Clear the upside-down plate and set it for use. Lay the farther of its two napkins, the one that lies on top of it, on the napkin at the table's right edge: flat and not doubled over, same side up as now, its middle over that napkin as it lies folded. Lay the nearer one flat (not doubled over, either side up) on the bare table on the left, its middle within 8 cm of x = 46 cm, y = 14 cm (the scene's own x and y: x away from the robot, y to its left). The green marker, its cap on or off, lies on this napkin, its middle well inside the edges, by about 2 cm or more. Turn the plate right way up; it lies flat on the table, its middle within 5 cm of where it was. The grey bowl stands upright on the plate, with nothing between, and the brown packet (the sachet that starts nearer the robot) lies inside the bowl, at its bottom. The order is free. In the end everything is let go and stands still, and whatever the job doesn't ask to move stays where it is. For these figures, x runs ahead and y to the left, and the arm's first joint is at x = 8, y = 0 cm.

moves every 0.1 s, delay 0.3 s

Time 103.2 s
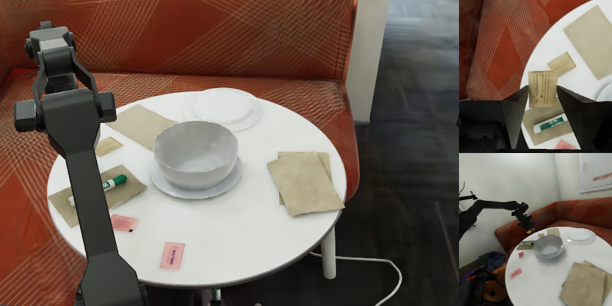C538 R424679495494596528598500522046

R500493501
R500496501
R500497501
R500497501
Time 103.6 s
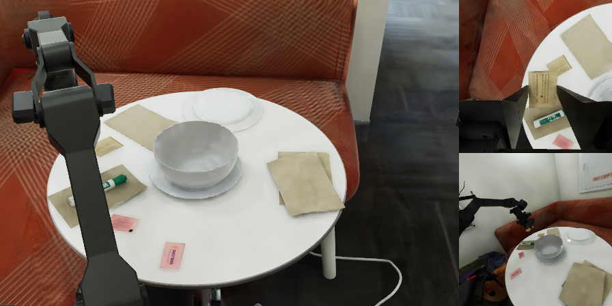C538 R424675495493595529598501522046

R499498501
hold
hold
hold
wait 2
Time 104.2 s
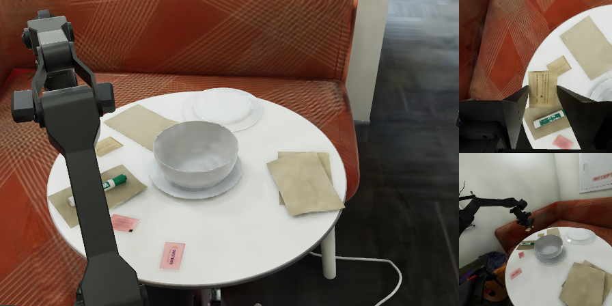C538 R423674495493595529598501522046

R515499501499503500500
R552498504496511499500
R598498503492520499500
R626498494489526500500
R628496482489527501500
R607496474490524502500
R567497478493515502500
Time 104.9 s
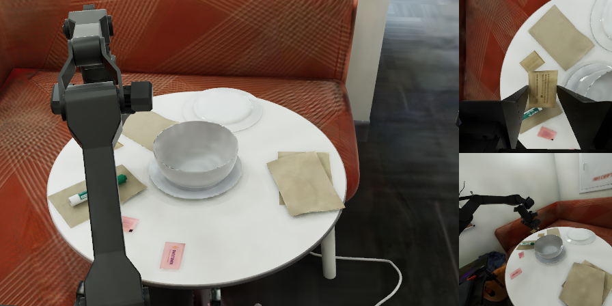C538 R449673496499597524600501503046

R526500489497506501500
R503500498
R498501500
hold
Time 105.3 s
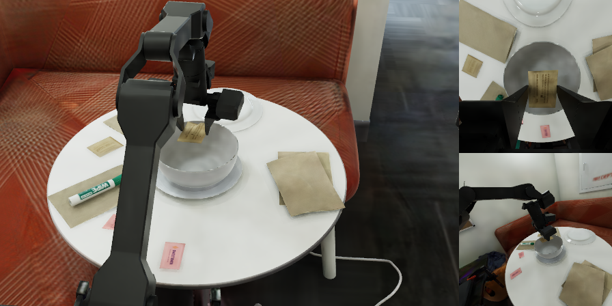C538 R486671489502599512597501475046

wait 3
R500506500
R500511500498500500500
R500514500
R500513500498500500500
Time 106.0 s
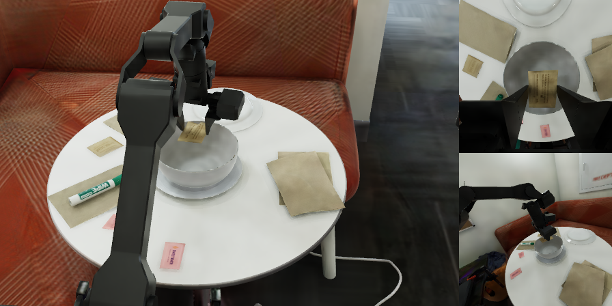C538 R486671489502599512597501475046

R500513500
R500514500498500500500
R500514500498499501500
R500514500497500501500
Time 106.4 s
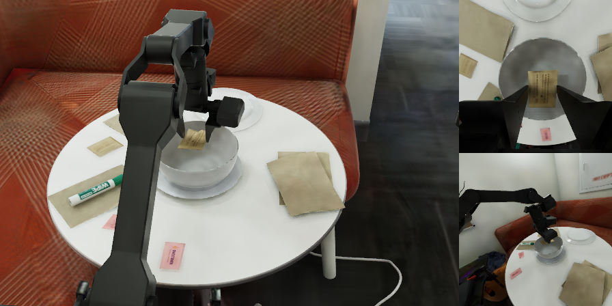C538 R486676489502599510597501475046

R499513500
R500513500498500500500
R500514499
R500514500498500500500
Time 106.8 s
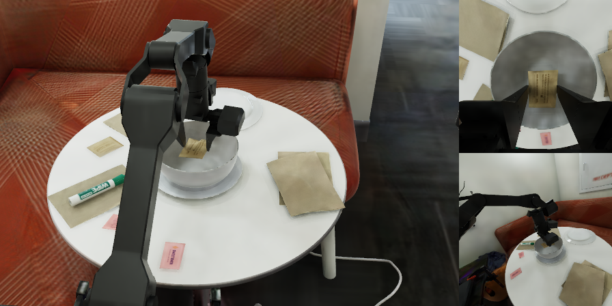C538 R486682489501600507597501475046

R499514500
R500513500498500500500
R500508500
R500507500
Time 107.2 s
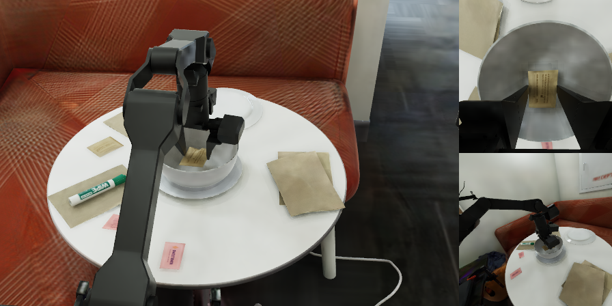C538 R486687489501600505597500475046

R500508500499500501500
R500509499
R499504500499500500516
R500502499499500500516
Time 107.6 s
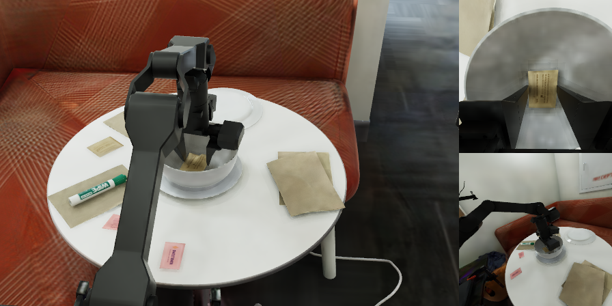C538 R486691489501600503597500475046

R500500500500500500509
hold
hold
hold
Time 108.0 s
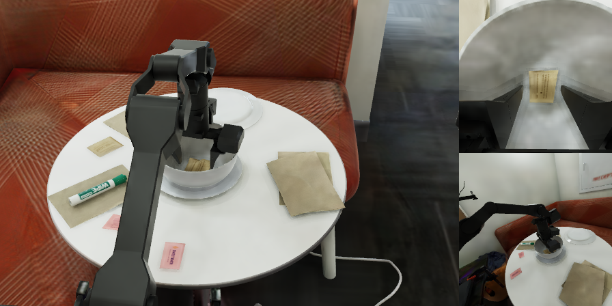C538 R486692489501600502597500475063

hold
R500497500
R500494499
R500493500
R500492500
R500489500500500500525
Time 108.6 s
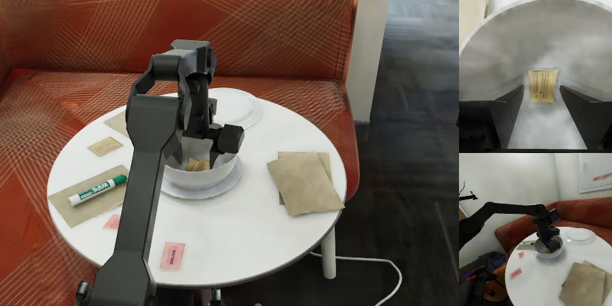C538 R486692488501600502597500475061

R500487500500500500525
R501485501500500500511
R500485500
R500491500
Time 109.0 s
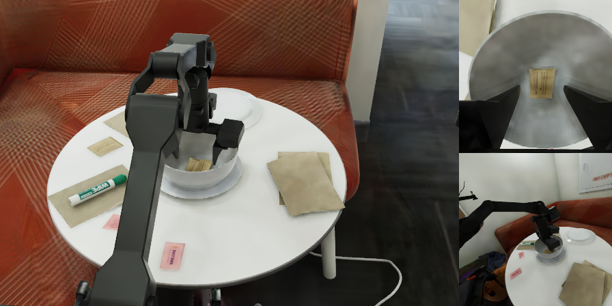C538 R486688488501600502597500475082

R500498499
hold
hold
hold
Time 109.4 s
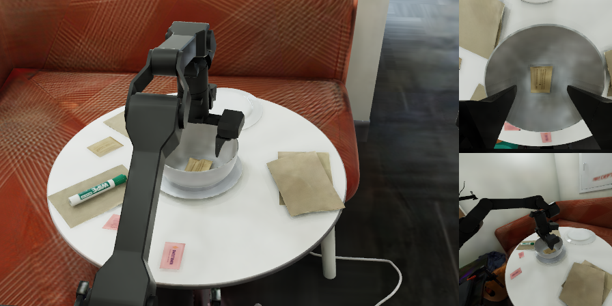C538 R486684488500600502597500475086

hold
R501492500502500500500
R500470499506500499500
R499446494510500498500
R499431489513500498500
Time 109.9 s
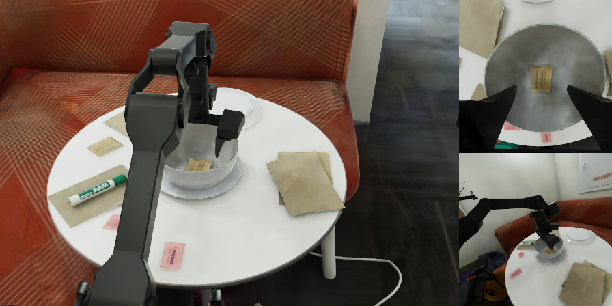C538 R486683488501600502597500475086

R498431483514500498500
R497442482512500498500
R498464486508500499500
R499486493503500500500
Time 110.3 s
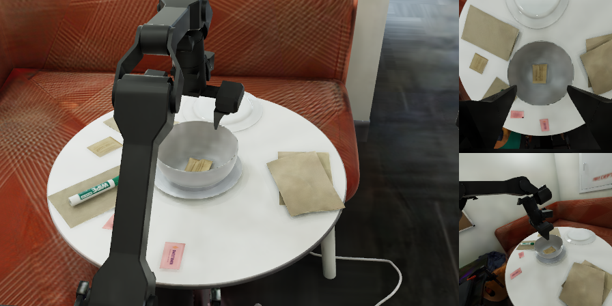C538 R486662486502599516597502475086

R499498498
hold
hold
hold
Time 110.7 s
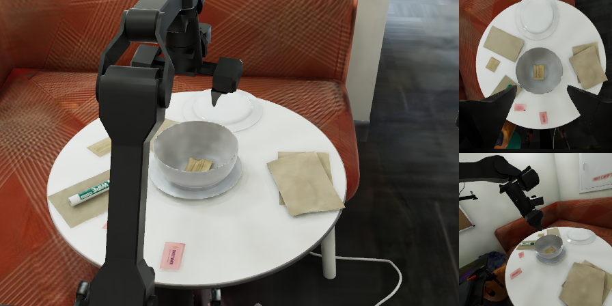C538 R485649482504597526597503475086

hold
hold
hold
hold
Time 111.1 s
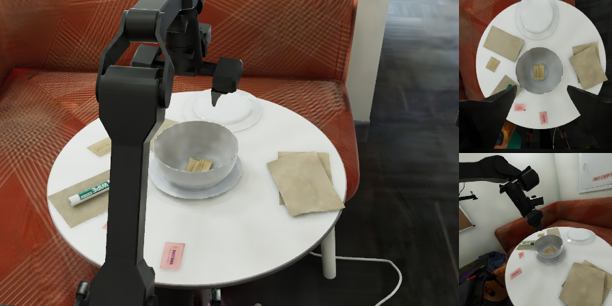C538 R485649481504597526597503475086

hold
hold
hold
hold
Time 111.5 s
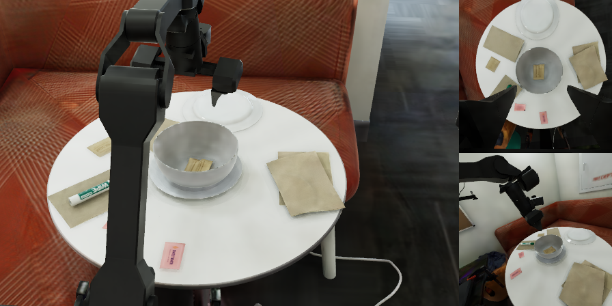C538 R485649481504597526597503475086

hold
hold
hold
hold
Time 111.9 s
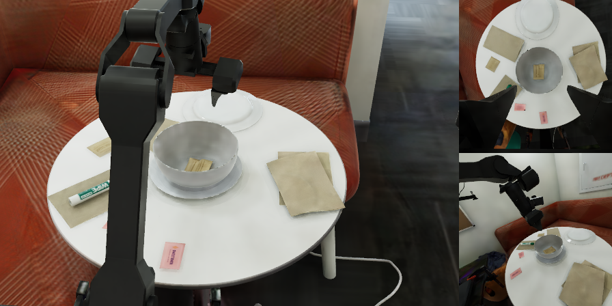C538 R485649481504597526597503475086

done
